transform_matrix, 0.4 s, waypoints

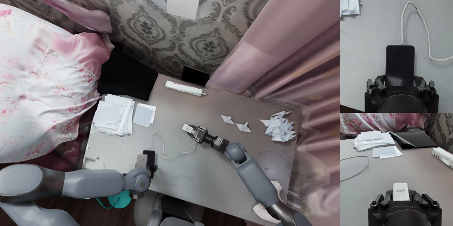R 506 59 19, 22 83 -52, 97 -25 1, 37. L 248 222 39, 7 2 -100, 22 -98 0, 70. Camera 398 140 1021, 17 5 -99, 27 -96 0
right matrix: 0.127 0.967 0.220 0.506 0.502 -0.254 0.827 0.059 0.856 0.005 -0.518 0.019; gripper: 0.037
left matrix: 0.974 0.215 0.071 0.248 0.215 -0.977 0.016 0.222 0.073 0.000 -0.997 0.039; gripper: 0.070

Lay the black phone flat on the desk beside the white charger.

right gripper: 0.000
left matrix: 0.970 -0.233 0.069 0.270 -0.233 -0.972 -0.013 0.189 0.070 -0.003 -0.998 0.040; gripper: 0.029
